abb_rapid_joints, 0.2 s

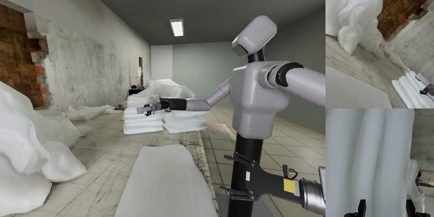R joints 48 1 -29 -47 -72 63 23, 701 -274 178, 69 -64 -32, 23 -22 95, 56. L joints 58 27 -53 -99 -72 34 -64, 236 454 185, 88 -46 -13, -22 -62 75, 70. Camera 350 794 426, 18 -96 -20, -98 -18 0
T_ROB_R: MoveAbsJ [48.1,0.7,-29.0,-47.2,-72.2,62.8,22.8], vmax, fine, tool0;
T_ROB_R: g_MoveTo 56.4;
T_ROB_L: MoveAbsJ [58.1,26.7,-53.5,-98.6,-71.7,33.9,-64.2], vmax, fine, tool0;
T_ROB_L: g_MoveTo 70.4;

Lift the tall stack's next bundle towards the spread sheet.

T_ROB_R: MoveAbsJ [45.1,-3.9,-23.8,-41.4,-69.5,61.0,3.4], vmax, fine, tool0;
T_ROB_R: g_MoveTo 55.7;
T_ROB_L: MoveAbsJ [57.1,27.8,-51.6,-95.2,-74.0,36.9,-64.8], vmax, fine, tool0;
